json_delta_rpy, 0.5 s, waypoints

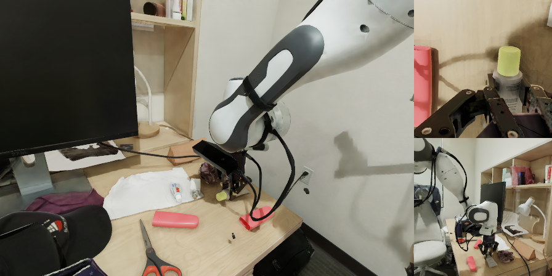R 584 -36 17, -4 -2 -100, 99 -14 -3, 30. Camera 314 406 440, 59 -68 -43, -73 -68 9

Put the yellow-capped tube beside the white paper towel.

{"arm": {"position": {"x": 12.0, "y": 0.5, "z": -0.3}, "rotation": {"roll": 1.0, "pitch": -1.9, "yaw": -0.7}, "grip": 0.00}}
